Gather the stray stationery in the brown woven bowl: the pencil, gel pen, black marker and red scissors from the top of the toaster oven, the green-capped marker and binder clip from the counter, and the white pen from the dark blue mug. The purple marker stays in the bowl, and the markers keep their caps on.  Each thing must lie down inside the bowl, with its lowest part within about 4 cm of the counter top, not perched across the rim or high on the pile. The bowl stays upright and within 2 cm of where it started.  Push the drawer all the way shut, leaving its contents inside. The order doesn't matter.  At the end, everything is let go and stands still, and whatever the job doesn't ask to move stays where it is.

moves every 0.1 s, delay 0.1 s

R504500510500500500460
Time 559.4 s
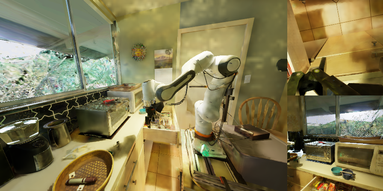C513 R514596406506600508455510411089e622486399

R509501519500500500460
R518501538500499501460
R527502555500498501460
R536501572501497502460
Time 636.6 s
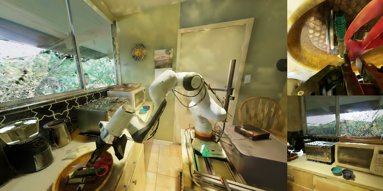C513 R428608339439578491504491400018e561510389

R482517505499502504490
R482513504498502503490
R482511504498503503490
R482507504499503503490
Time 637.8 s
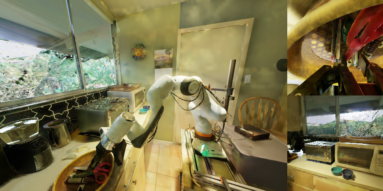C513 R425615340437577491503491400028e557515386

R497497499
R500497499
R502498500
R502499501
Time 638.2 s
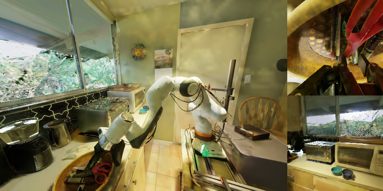C513 R423614340436576491503491400028e556516386

R502500501
R502500502
R502500502
R502500501
R502500501
R502500501
R502500501
R502500501
R502500501
R502500501
R502500501
R502499501
R502499501
R502499501
R502499501
R501488501
R501478500
R501460504500503499500
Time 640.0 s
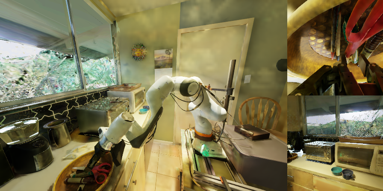C513 R423612340435576491503490401028e558514387

R503446508500506498500
R505434520499509498506
R508427530499511497506
R512429543499513496500
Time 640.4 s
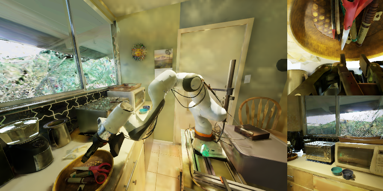C513 R423597343434575495496489401032e562509389

R515433551499514496500
R516438555499515496500
R516442557498517496500
R515447559497519496500
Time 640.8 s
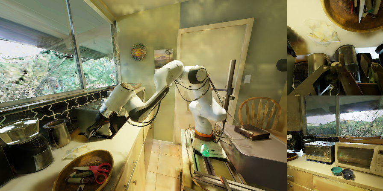C513 R425575358435576505480489403034e572499395

R514450561496521496500
R512455564496523496500
R510458566495524496500
R506462569495525497500
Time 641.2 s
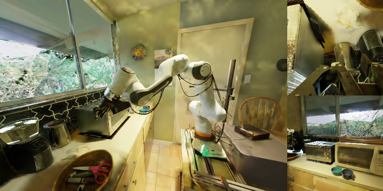C513 R430557382440578520456489411034e581494400

R502466570495525497500
R499473572495525498500
R498478572495525498500
R496484573495525498500
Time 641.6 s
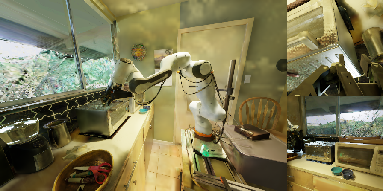C513 R432547406448579533435488425034e584492404

R495489574495524498500
R492494574495523498500
R488499575495523498500
R486502575495522499500
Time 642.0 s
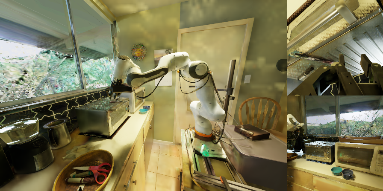C513 R435543429458581542420488441034e583493406

R484503575495521499500
R483504575496520499500
R482503575496519499500
R481503575496517499500
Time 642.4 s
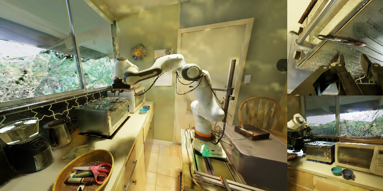C513 R436542455469582548409488461034e576496410

R481503575496515500500
R480503568497512500500
R480504562498509499500
R479504545498505499500
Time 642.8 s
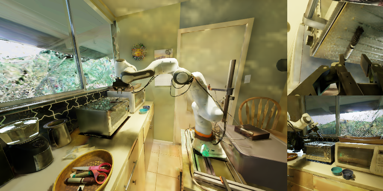C513 R437541482479583551403488481034e566503416

R479505532498502499500
R479505514
R481505502498497499500
R483505495498496499500
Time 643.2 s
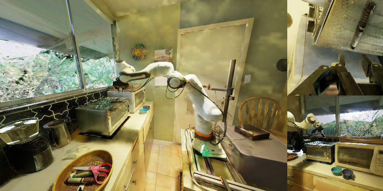C513 R436541492482583552402488486034e560509420

R485505493498496499500
R486506493498496499500
R487507493498496499500
R488505495498497500500
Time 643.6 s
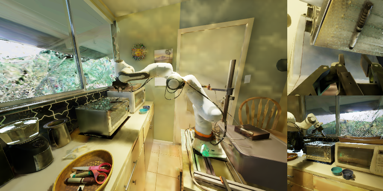C513 R434542491482584551402489484034e558511420

R491501498
R495497500
R499495501
R501495500
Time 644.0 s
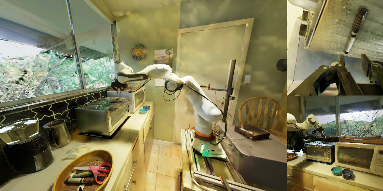C513 R431544490481584550402488482034e556513421

R502498499
R502500499
R502501499
R502501499
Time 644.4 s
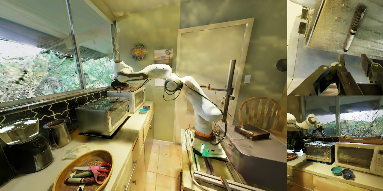C513 R431542491481584550402488482034e556513421

R502501499
R502501499
R502501499
R502501499
R502501499
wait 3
R501499499
